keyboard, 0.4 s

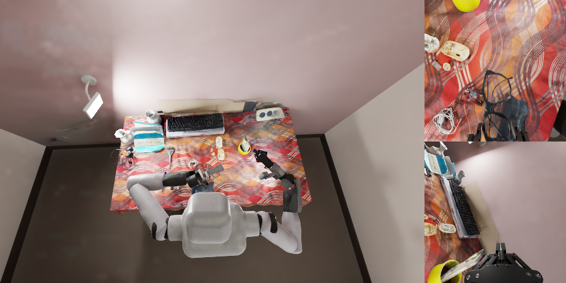R 251 1023 354, -68 0 74, 42 -82 39, 0. L -57 1177 210, 16 97 17, 43 8 -90, 55. Camera 1300, -1 93 38, 100 1 0

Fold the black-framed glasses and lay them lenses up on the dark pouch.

L> a53 f27 s60 k4 e10 j12 x15
